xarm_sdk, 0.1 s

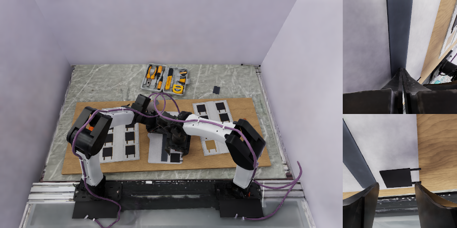R 162 -35 48, 3 2 -100, -20 -98 -2, 52. L 280 17 33, 8 -71 -70, 4 -70 71, 0. Camera -164 10 964, 50 -2 -86, -1 -100 2
right.set_servo_cartesian([162.2, -34.8, 48.2, -178.6, -1.3, -11.4])
right.set_gripper_position(504)
left.set_servo_cartesian([280.2, 17.4, 32.8, 134.5, -1.8, 4.8])
left.set_gripper_position(0)

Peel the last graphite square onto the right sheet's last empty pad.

right.set_servo_cartesian([156.2, -29.1, 41.7, -178.7, -1.3, -3.3])
right.set_gripper_position(512)
left.set_servo_cartesian([278.4, 20.9, 25.0, 136.1, -0.5, 5.6])
